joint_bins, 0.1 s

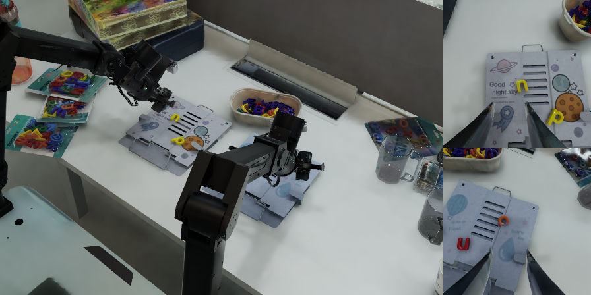R joints 12 98 68 -17 -2 -12, 451 -198 99, 64 17 -75, 37 -92 10, 42. L joints -16 105 74 -24 -11 -13, 451 189 83, 58 0 -82, -1 -100 -1, 41. Camera -370 -648 1054, 57 44 -70, 62 -79 1

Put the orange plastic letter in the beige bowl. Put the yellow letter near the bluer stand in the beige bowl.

128 140 144 117 125 126 121 129 138 141 117 131 128 116
